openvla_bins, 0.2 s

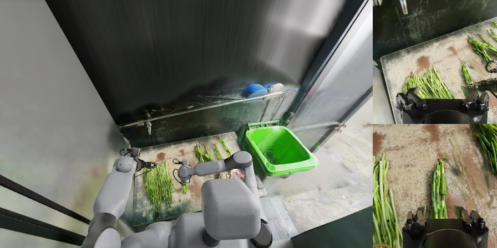R -17 410 1208, -4 36 93, 100 -1 4, 58. L -233 255 977, 18 19 96, 97 12 -20, 88. Camera 1210, -4 -68 -73

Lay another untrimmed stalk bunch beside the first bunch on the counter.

126 115 111 129 128 128 170 128 128 128 128 128 128 255
